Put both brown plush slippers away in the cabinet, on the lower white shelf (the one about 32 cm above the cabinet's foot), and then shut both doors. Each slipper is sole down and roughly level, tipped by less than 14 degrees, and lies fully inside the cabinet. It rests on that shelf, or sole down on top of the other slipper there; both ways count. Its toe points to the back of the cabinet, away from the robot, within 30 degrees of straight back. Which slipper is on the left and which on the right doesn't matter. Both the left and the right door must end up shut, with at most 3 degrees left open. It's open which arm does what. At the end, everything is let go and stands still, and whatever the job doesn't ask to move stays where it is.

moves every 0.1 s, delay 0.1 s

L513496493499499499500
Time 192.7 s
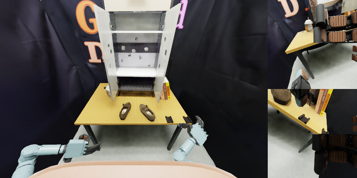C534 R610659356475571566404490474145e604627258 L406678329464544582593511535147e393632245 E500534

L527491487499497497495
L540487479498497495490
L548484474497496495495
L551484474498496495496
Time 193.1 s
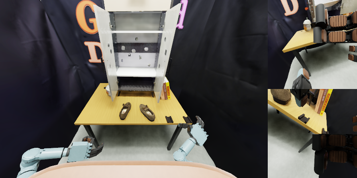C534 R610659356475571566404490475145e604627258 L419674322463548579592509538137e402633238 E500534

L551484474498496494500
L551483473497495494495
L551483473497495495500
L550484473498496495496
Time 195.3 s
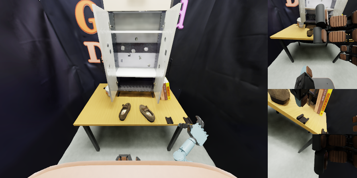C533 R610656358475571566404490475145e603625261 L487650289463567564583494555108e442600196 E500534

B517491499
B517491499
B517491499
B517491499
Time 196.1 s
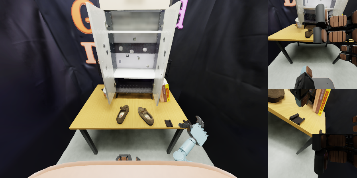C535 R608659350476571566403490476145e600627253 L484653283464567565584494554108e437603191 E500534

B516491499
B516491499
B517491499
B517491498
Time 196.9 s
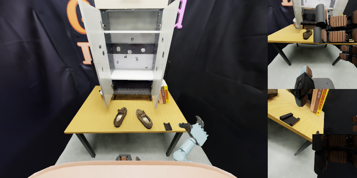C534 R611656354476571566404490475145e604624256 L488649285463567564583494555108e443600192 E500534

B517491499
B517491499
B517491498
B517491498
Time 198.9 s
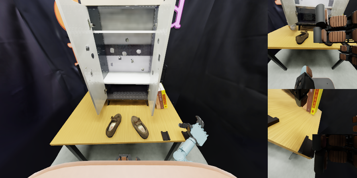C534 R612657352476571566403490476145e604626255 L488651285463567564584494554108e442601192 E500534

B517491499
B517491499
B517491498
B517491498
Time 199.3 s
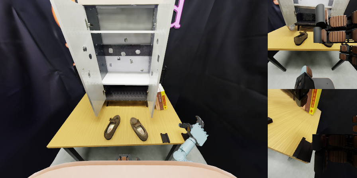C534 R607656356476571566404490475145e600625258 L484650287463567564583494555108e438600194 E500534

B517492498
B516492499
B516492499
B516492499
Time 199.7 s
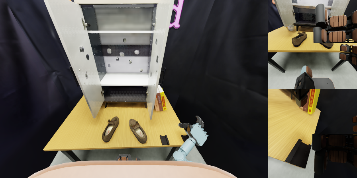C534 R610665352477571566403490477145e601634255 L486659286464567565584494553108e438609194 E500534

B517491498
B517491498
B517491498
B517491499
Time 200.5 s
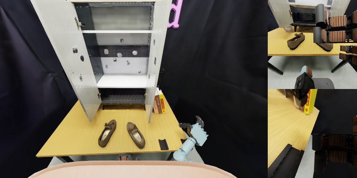C533 R609658357476571566404490475145e602626260 L486651288463567564583494555108e441602195 E500534

B517491498
B517491499
B517491499
B517492499
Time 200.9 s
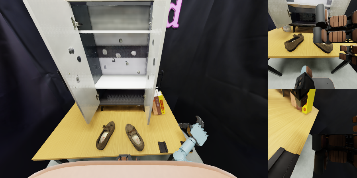C534 R610659355476571566403490476145e602628258 L486653288463567564584494554108e440603195 E500534

B517492498
B517492498
B517491499
B517491499
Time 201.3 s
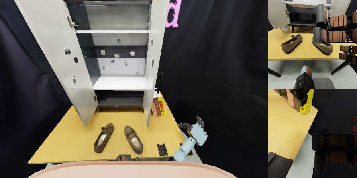C534 R611660354476571566404490475145e603628257 L487653286463567564583494555108e442604193 E500534

B517491498
B516492498
B516492499
B516492499
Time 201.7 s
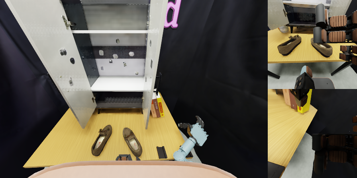C534 R610659354477571566403490477145e601627256 L486653288464567565584494553108e439603195 E500534

B517492499
B517491498
B517491498
B517491499
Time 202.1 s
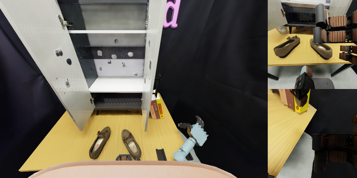C534 R608659357476571566404490475145e601628260 L485653289463567564583494555108e439603195 E500534

B517491499
B517492498
B517492498
B517492498
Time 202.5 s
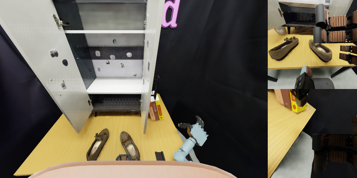C534 R605659351476571566404490475145e598627254 L482653283463567564583494555108e436603190 E500534

B517492499
B517491499
B517491499
B517491498
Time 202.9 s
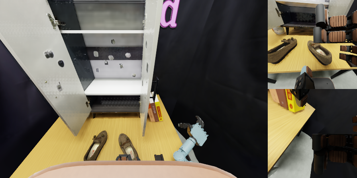C533 R607658356475571566404490475145e600626259 L484651287462567564583494555108e439602194 E500534

B517492498
B517492498
B517492499
B517491499
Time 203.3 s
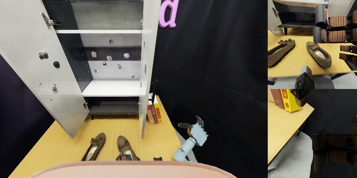C534 R610658355475571566404490475145e603627258 L487652286462567564583494555108e442602193 E500534

B517491499
B517491499
B516492498
B516492498
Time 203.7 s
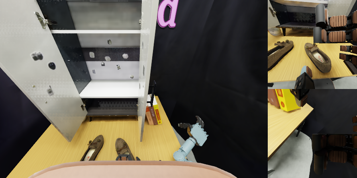C534 R610658356476571566404490475145e603626258 L487651287463567564583494555108e442602194 E500534

B516492498
B517492499
B517491499
B517491499
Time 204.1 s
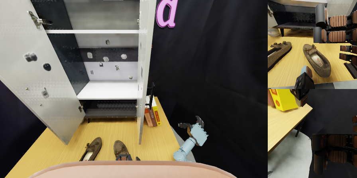C534 R611656355476571566404490475145e604624257 L488649286463567564583494555108e443600193 E500534

B513493499
B508496499
hold
hold
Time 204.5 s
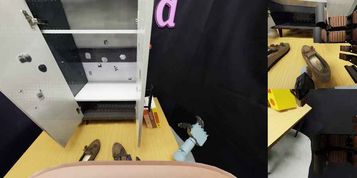C534 R610660355475571566404490475145e603628257 L487653286463567564583494555108e442604192 E500534

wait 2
L500507502505500503500
L500515504510500506500
L501523505513500509500e480509494
L501528506517499511500e478511496
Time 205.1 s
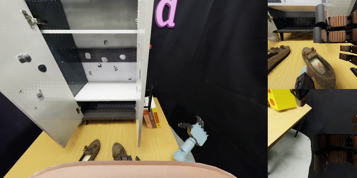C534 R610660355475571566404490475145e603628257 L486658288458556571583493555108e440605191 E500534

L500528505515500510500
L500529505511499508500
L498526507510499507500
L497525506508499505500
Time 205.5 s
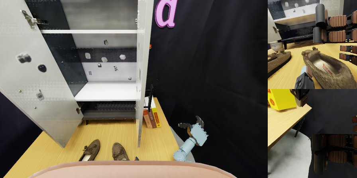C534 R610660355475571566404490475145e603628257 L486670291450530581584493554108e434609192 E500534

L497518506506499504500
L498514503503499502500
L498506502e497505503
L499502500e495503500
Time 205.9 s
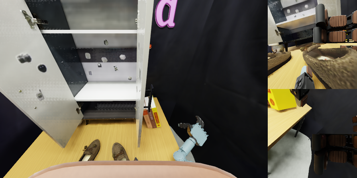C534 R610660355475571566404490475145e603628257 L485677293448520583584493554108e435612195 E500534

hold
hold
hold
L500500500500500500460
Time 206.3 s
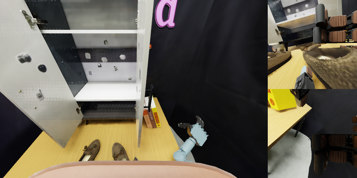C534 R610660355475571566404490475145e603628257 L485677293448520583584493554108e434612195 E500534

L500500500500500500460
L500500500500500500460
L500500500500500500460
L500500500500500500460
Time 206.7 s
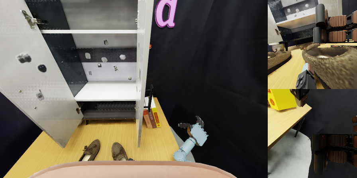C534 R610660355475571566404490475145e603628257 L485677293448521583584493554074e434612195 E500534

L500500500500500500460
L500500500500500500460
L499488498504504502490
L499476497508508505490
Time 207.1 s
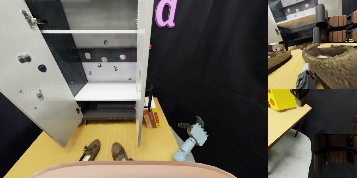C534 R610660355475571566404490475145e603628257 L484676293449519584584492553074e433612195 E500534

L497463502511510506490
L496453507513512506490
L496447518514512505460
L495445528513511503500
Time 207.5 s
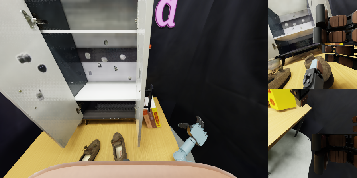C534 R610660355475571566404490475145e603628257 L484659295462501593592492538016e424615193 E500534

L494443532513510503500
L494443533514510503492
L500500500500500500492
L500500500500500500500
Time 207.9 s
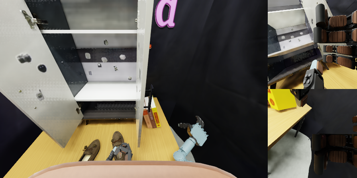C534 R610660354476571566404490475145e603628257 L482639306475485596597490524016e419623202 E500534

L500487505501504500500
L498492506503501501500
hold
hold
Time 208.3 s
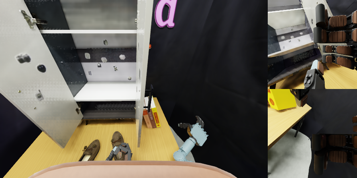C534 R610660355475571566404490475145e603628257 L482637307476485596597490522014e419623203 E500534

hold
L499503499495498498521
L497505498489497496521
L496506498485497495540
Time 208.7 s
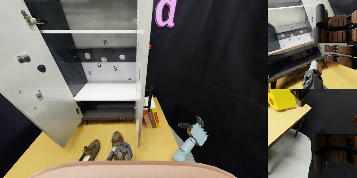C534 R610660355475571566404490475145e603628257 L481638306475491596596489524029e419623203 E500534

L495507498482496494535
L494508498481496493539
L494510499481496493527
L494512499481496494521
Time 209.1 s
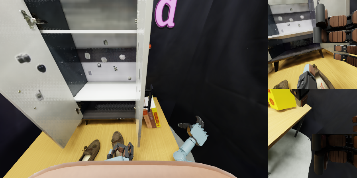C534 R610660355475571566404490475145e603628257 L479643304470523592594489534086e424623204 E500534

L494513499481495494513
L494515499481495493506
L494516498481496493500
L495513499484497495500
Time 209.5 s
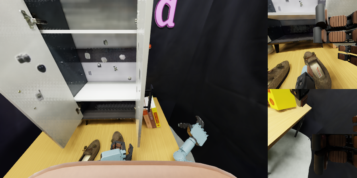C534 R610660355475571566404490475145e603628257 L476650303467554578590491544102e429624209 E500534

L496510500488497496500
L498505501494498498500
hold
hold
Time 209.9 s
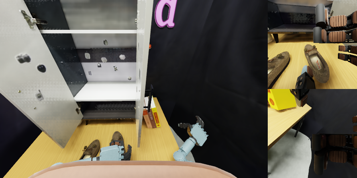C534 R610660355475571566404490475145e603628257 L475653303468566568588494548102e430624213 E500534

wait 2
L500508502505499503500
L500515505510499505500
L501523504513498507500
L500529506517497510500
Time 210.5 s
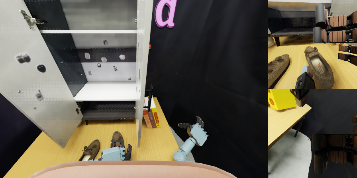C534 R610660355475571566404490475145e603628257 L475657306463555575587493548102e430623210 E500534

L501530505514498509500
L501528505512498507500
L499526506510499506500
L498526506507499505500
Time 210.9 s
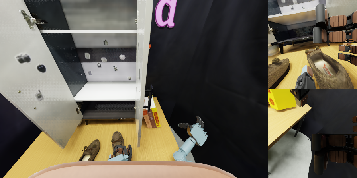C534 R610660355475571566404490475145e603628257 L475669309455530584587493549102e430621206 E500534

L498519506506499504500
L499514504504499502500
L499506502
L500502500
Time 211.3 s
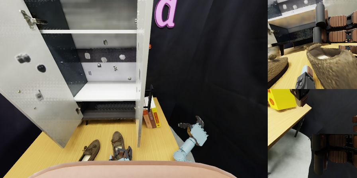C534 R610660355475571566404490475145e603628257 L474677311453520586587494549102e430622207 E500534

hold
hold
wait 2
L500499500499500500460
L500499500500500500460
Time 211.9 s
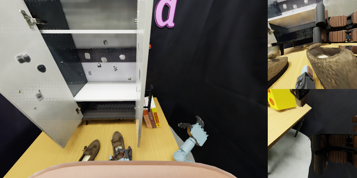C534 R610660355475571566404490475145e603628257 L474677311453521586587494550090e430622208 E500534

L500500500501500500460
L500501500499500500460
L500500500499500500460
L500499500500500500460
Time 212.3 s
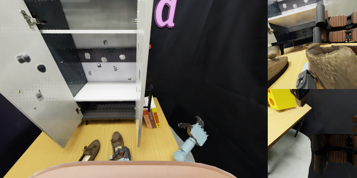C534 R610660355475571566404490475145e603628257 L474677311453521586587494550074e430622208 E500534

hold
hold
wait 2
L501492491503502501490
L502484483505504503490
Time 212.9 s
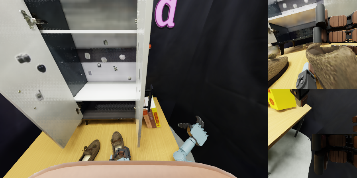C534 R610660355475571566404490475145e603628257 L474676311453519586587493549074e429622206 E500534

L503477476507505504490
L504470473509506504490
L502463485509507503490
L500456499511508503490
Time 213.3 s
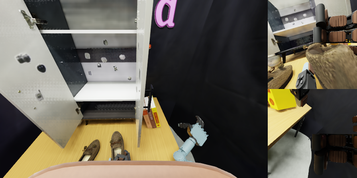C534 R610660355475571566404490475145e603628257 L475664302459506591591493541073e426618198 E500534

L498449513513509503490
L497445521513510503490
L496443525514511504490
L496442526514511503490
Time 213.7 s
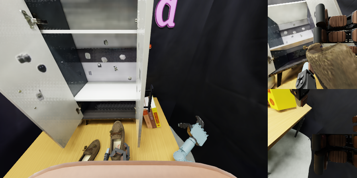C534 R610660355475571566404490475145e603628257 L475642307473489596596490526073e419623202 E500534

L496442527514510503490
L496442527514510503490
L496445530512508502490
L497449533509506502490
